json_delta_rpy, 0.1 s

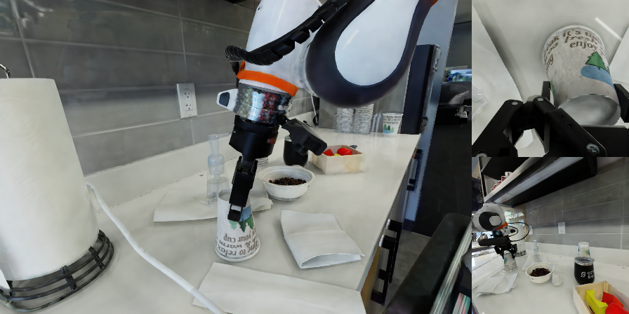R 349 334 87, 19 19 -96, -70 71 0, 66. Camera 44 558 302, 76 -58 -30, -62 -79 -6

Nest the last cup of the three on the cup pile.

{"arm": {"position": {"x": -0.8, "y": -0.9, "z": 8.6}, "rotation": {"roll": -0.1, "pitch": 0.2, "yaw": -0.3}}}
